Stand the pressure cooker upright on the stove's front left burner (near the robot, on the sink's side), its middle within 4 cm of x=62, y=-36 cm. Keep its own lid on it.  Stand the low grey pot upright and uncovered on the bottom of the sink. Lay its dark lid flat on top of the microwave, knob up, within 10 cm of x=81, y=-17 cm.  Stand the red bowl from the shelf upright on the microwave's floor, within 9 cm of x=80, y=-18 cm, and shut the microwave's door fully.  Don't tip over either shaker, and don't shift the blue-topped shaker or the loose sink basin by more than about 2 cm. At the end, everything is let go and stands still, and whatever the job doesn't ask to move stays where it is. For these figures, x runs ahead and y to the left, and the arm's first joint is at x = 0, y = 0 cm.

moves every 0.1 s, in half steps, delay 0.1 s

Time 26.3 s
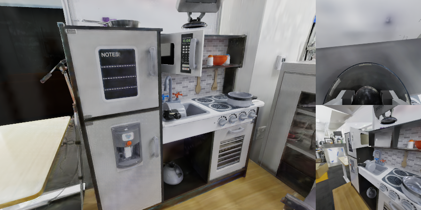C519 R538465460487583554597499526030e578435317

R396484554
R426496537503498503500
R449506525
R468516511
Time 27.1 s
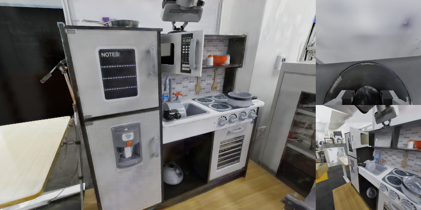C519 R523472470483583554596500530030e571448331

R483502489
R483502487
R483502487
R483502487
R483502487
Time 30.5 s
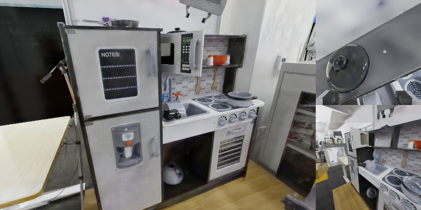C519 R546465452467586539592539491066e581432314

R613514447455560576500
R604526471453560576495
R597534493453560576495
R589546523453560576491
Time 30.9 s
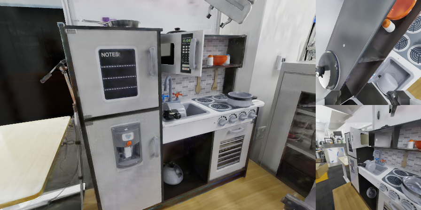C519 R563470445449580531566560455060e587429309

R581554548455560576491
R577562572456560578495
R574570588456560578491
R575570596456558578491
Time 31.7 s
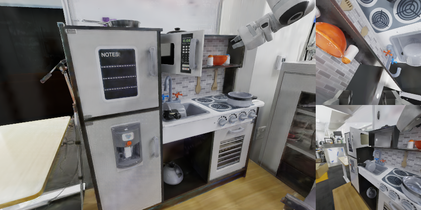C519 R591495457422545543470534411035e601441323

R548518574481532547500
R533504563489524534500
R523494553495518523500
R514486544501510515500
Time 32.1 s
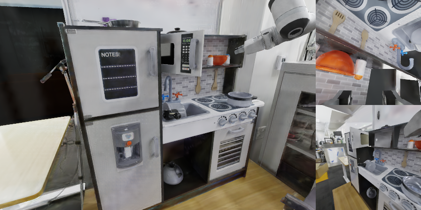C519 R597501462421537549454516413035e605446327

R508480540505506509500
R506478536509504507500
R506480534510504505500
R505482532510504505500
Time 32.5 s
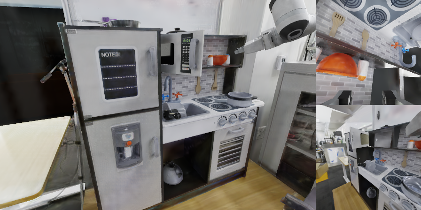C519 R598501463421536550451513414035e605447328

R505484532510504505500
R504484530510502503500
R502486525509500501500
R504488516506500500500
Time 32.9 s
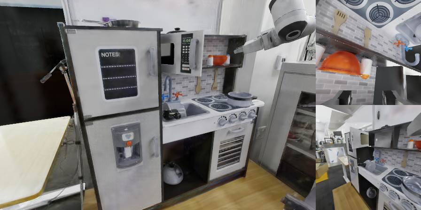C519 R598500466421533552450514415035e606449329

R503490508
R503494501
R501498496
R498500494
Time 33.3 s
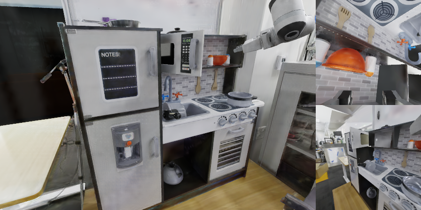C519 R598498468421532553449515415035e606450330

R498502494
R498502494
R498502494
R498502494
R498502494
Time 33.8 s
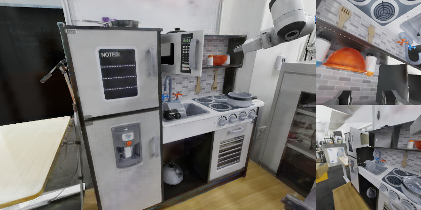C519 R598498468421532553450515415035e606450330

R498502494
R498500494
R499500496
R499498496
R499496496
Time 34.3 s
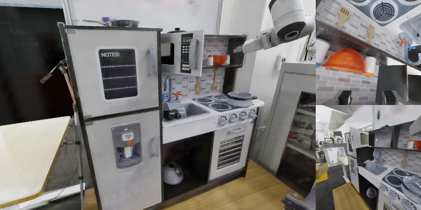C519 R598499468421532552450515415035e606450330

R499496496
R499496496
R499498496
hold
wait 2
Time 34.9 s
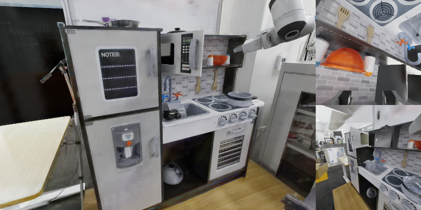C519 R598498467421532552450515415035e606450330

hold
hold
R496502506500500500495
R488502513500500500495
R467504527
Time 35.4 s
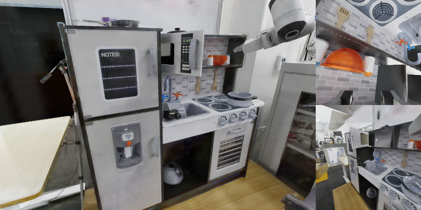C519 R598499467421533552450515415029e606450330

R447508542
R431510557
R424512567
R433512573
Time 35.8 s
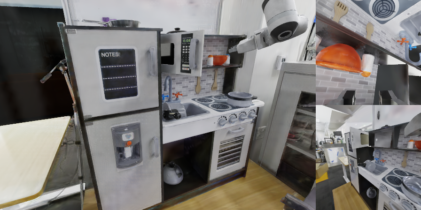C519 R589499471422534552451517415027e603451332

R446512575
R461516569496502501500
R474518563493502498500
R486528550487504488500
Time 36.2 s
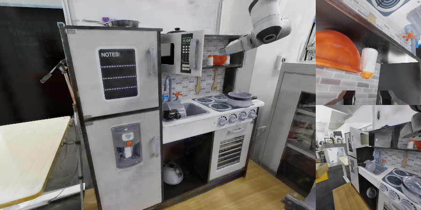C519 R582500477422533553450517415027e600455336

R492534537481506477500
R496538529478506469500
R495540523478506468500
R495534521480506473500
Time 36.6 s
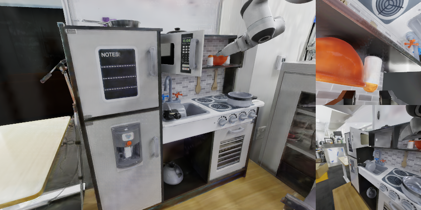C519 R580504480427544552450517415027e597458339

R497528520484506478500
R499522520488504485500
R500516519493504492500
R500514519494502496500
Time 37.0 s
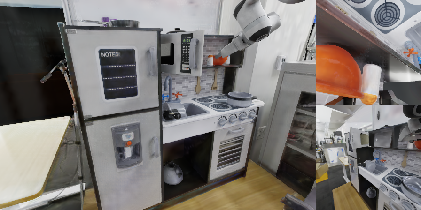C519 R580507480432554550450517415027e594458339

R500512519494502496500
R500512517494502496500
R498508518
R497498516
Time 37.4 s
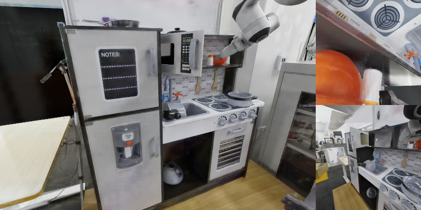C519 R580509481434556549450515415027e594459340

R498490511
R500486506
R502488499
R502494495
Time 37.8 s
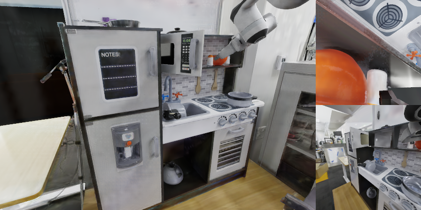C519 R580509483434557550449516415027e593462342

R502498495
R500500494
R500500494
R501500496
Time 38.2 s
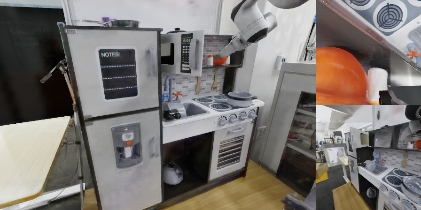C519 R580508483434557549450516415027e593462342

R501500496
R501500496
R501500496
R501500496
R501500496
R501500496
R501498496
R501498496
R499496496
R499496496
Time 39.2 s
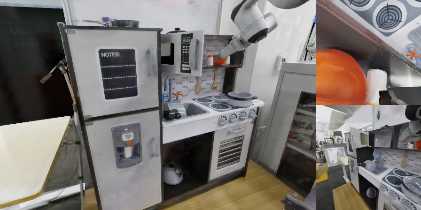C519 R580509483434557549450515415027e593462341

R499496498
hold
hold
hold
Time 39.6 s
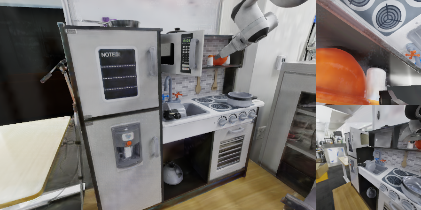C519 R580508482434557549450515415027e593461341

hold
R498502501501500502494
R498500501501500502494
R499500503500500500494
R501500502502500499492
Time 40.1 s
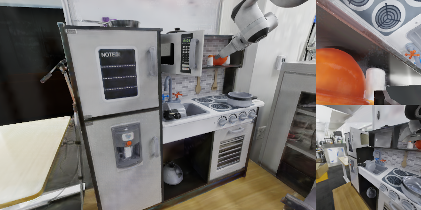C519 R580508482434557549450515415018e593461341

R501500502502500499490
R501500502502500499493
R501500502502500499495
R501500502502500499495
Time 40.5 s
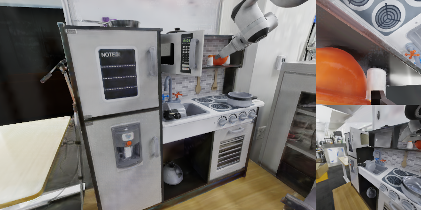C519 R580508482434557549450515415007e593461341

R501500502502500499495
R503496497500500500504
R506492492
R513492472
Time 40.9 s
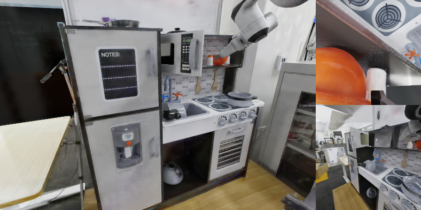C519 R580508482434557549450515415007e594461341

R522492454
R528492435
R531490421
R533488409
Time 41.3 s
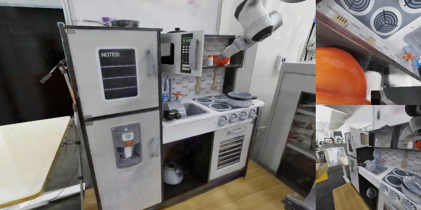C519 R583508478434557549450516415007e595456338

R533488401
R534486388
R533486378
R511486375501498502500
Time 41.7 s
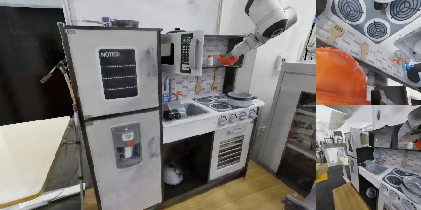C519 R589507465434557548451516414007e596446329

R490486376501494502500
R449488393499490503500
R420490412499486504500
R388490423499482504500
